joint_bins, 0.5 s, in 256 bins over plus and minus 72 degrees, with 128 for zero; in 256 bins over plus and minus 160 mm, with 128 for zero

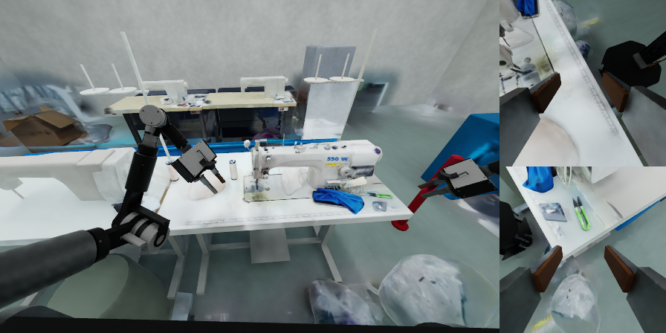R joints 153 -39 -92 -48 65 116 -78, 633 -699 88, 27 51 -82, 88 -47 0, 50. L joints -141 -104 109 -90 -57 123 47, 582 132 166, -22 -58 -79, -93 35 0, 51. Torso joints 458. Base. Head 0 37. Camera 126 -3 604, 79 3 -61, 2 -100 -2

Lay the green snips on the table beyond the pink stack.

128 128 128 128 128 128 128 172 128 128 128 128 128 128 128 173 128 147 134 128 128 128
